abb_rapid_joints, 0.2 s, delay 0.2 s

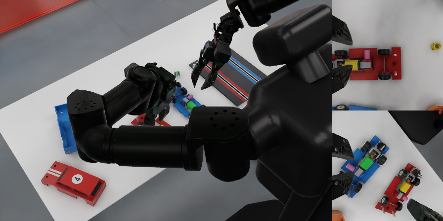R joints -101 -43 129 -95 -17 -11 35, 437 -88 102, -1 46 -89, 68 65 33, 23. L joints -82 44 -104 -108 155 7 71, 401 124 80, 9 1 -100, 22 -98 1, 39. Camera -280 566 1170, 51 -36 -78, -59 -81 -1
T_ROB_R: MoveAbsJ [-100.9,-42.7,129.4,-95.3,-17.2,-10.6,35.5], vmax, fine, tool0;
T_ROB_R: g_MoveTo 23.5;
T_ROB_L: MoveAbsJ [-82.1,44.3,-104.3,-108.4,154.8,7.2,70.9], vmax, fine, tool0;
T_ROB_L: g_MoveTo 39.1;

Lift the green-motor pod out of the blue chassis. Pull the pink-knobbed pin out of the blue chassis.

T_ROB_R: MoveAbsJ [-97.0,-44.0,128.1,-90.3,-23.1,-13.1,34.9], vmax, fine, tool0;
T_ROB_L: MoveAbsJ [-80.6,35.7,-104.3,-107.4,152.4,1.5,72.6], vmax, fine, tool0;
T_ROB_L: g_MoveTo 40.0;
